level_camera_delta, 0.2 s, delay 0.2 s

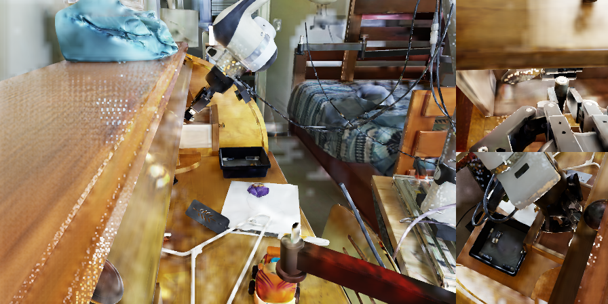R -121 280 961, -67 74 -7, 8 -1 -100, 13. Camera 512, 0 39 92, 100 0 0

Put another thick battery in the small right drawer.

R480517503501501500487
